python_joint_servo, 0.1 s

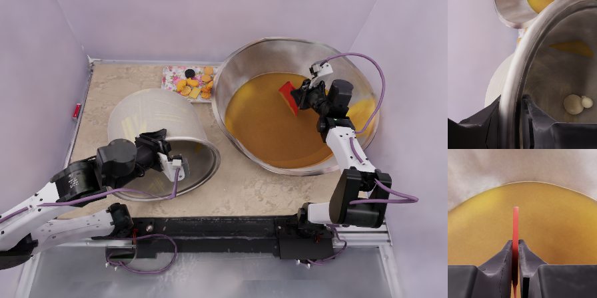R joints -7 78 52 9 -30 -4, 421 -271 227, 87 40 -27, 39 -92 -9, 5. L joints -63 39 57 -39 -21 57, 186 136 324, 70 -62 -35, -53 -12 -84, 19. Camera -172 10 965, 45 -4 -89, -1 -100 4
right.servo_j([-0.117, 1.358, 0.901, 0.149, -0.529, -0.073])
right.gripper.move(0.005)
left.servo_j([-1.094, 0.688, 0.986, -0.676, -0.360, 0.987])
left.gripper.move(0.019)

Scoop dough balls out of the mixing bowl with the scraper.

right.servo_j([0.112, 1.108, 0.873, -0.162, -0.234, -0.045])
right.gripper.move(0.000)
left.gripper.move(0.000)
